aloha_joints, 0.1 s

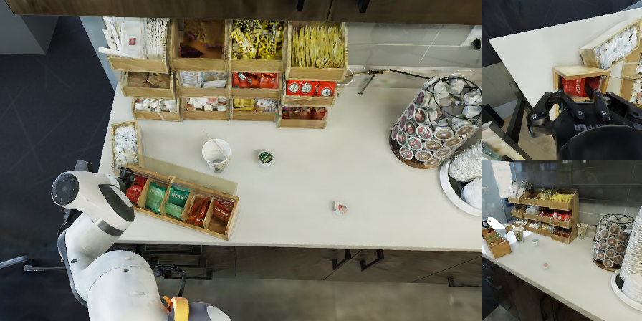R joints 83 31 -39 -103 -2 138 153, 506 483 72, 35 -8 -93, 91 -20 36, 57. Camera 126 120 1112, 45 4 -89, 10 -100 1
[1.450, 0.549, -0.685, -1.793, -0.028, 2.415, 2.668, 0.64]

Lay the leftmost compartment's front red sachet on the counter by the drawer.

[1.452, 0.544, -0.685, -1.802, -0.027, 2.418, 2.667, 0.65]
